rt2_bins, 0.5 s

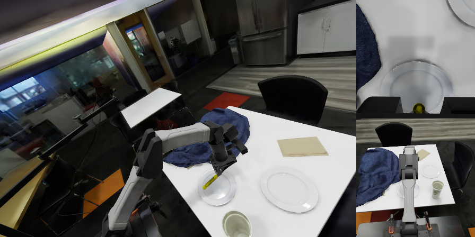R 445 -26 98, 0 0 -100, -35 -94 0, 15. Camera 260 -397 692, 29 81 -50, 76 -52 -39

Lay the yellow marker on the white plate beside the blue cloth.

0 134 125 95 128 130 128 224
